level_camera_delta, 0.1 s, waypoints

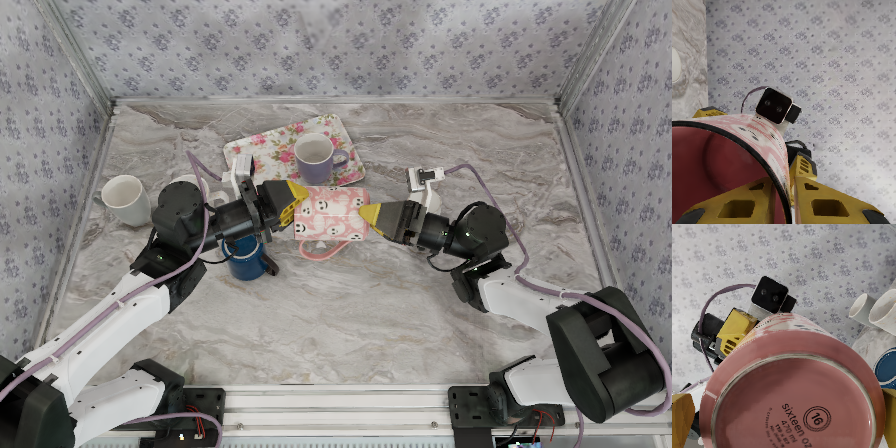R 44 691 417, -96 -14 24, -1 87 50, 93. L -55 653 422, 91 2 41, 2 -100 -1, 7. Camera 958, 0 87 50, 100 0 0

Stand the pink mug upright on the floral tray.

R600510530498526500501 L470540530511507537493
